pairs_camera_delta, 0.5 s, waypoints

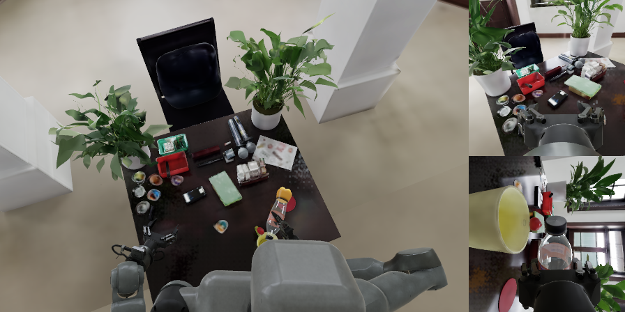R 168 258 1299, -55 -66 51, -14 -53 -84, 63. L -264 262 1188, 23 -44 87, 96 26 -12, 89. Camera 1423, -1 -43 -90

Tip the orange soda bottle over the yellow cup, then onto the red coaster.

R: position x=+2 y=-5 z=-11 rotation rx=-4.5 ry=-1.5 rz=+1.3 grip=-15
